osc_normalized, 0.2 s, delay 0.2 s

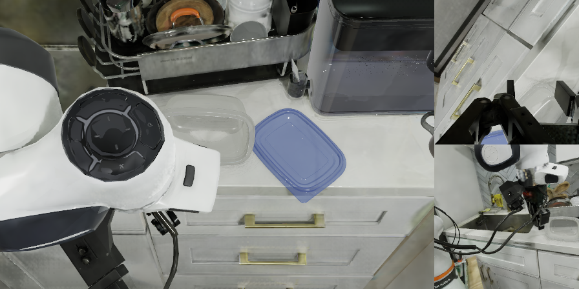R 413 -166 142, 20 24 -95, 23 93 28, 51. Camera 241 -430 782, 39 31 -87, 63 -78 0

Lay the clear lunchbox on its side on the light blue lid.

[0.086, -0.006, -0.005, 0.167, -0.077, -0.121, -0.15]
